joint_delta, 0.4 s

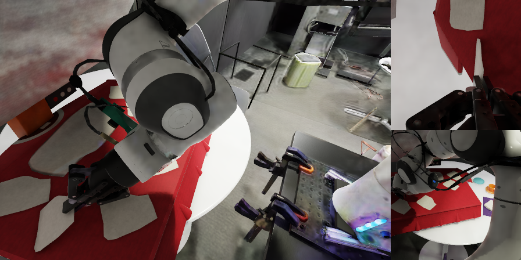R joints -1 31 36 -112 143 169 101, 573 396 161, 50 65 -57, -36 -45 -82, 3. Camera 327 446 526, 29 -67 -69, -87 -48 10

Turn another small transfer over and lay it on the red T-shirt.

R518500465471522460476526
